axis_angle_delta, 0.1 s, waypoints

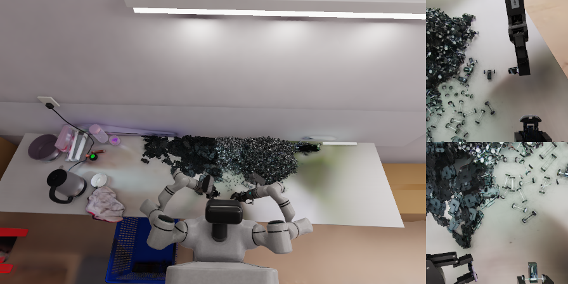R 234 -90 106, 1 60 -80, -27 -77 -58, 28. L 261 30 106, -1 -57 -82, -98 19 -11, 28. Camera -90 11 1431, 48 3 -88, 4 -100 -1

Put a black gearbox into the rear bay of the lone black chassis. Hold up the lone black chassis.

right position: -2.8 2.4 3.7; rotation: 0.85 -0.42 0.32 31.5; gripper: 2.6
left position: -0.3 -1.6 4.9; rotation: -0.52 0.64 0.56 48.3; gripper: 0.0
